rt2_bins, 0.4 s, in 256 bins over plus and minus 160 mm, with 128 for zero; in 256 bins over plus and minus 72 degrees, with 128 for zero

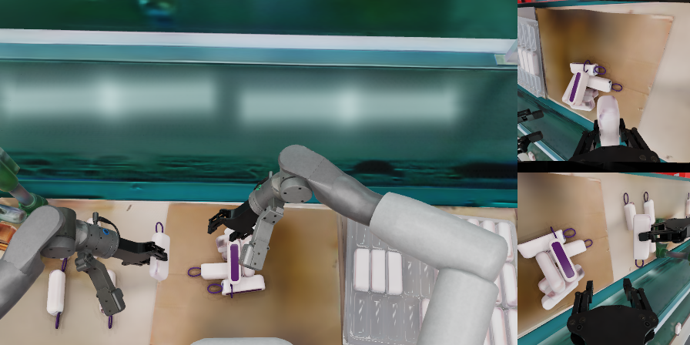R 405 74 215, -15 58 -80, 11 82 57, 49. L 352 219 179, 6 -53 -85, -15 83 -53, 28. Camera 59 -4 1197, 45 0 -89, 2 -100 1

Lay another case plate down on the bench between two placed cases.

0 108 118 88 93 112 135 76 110 205 92 158 122 129 255
